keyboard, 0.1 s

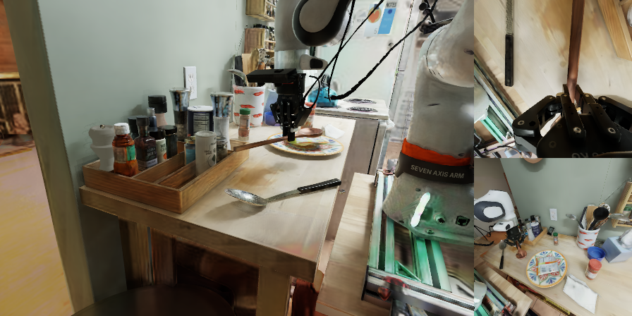R 149 199 721, 6 100 -5, -57 7 82, 16. Camera 293, 1 35 94, 100 -3 0

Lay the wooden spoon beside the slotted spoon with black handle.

> a4 f2 s13 e1 x16
